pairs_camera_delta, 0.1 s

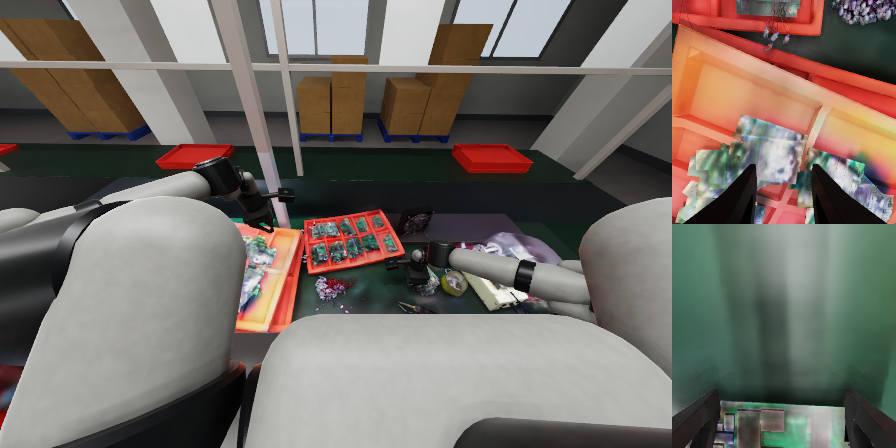R 277 202 713, -2 69 72, 5 -72 69, 65. L -202 8 574, 18 65 74, 27 69 -67, 29. Base. Camera 669, 1 -70 -72

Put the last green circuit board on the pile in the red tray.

R: position x=-4 y=-16 z=-16 rotation rx=+0.4 ry=-1.1 rz=+0.1 grip=-10 | L: position x=+0 y=+0 z=+0 rotation rx=+0.1 ry=-0.1 rz=+0.0 grip=+1
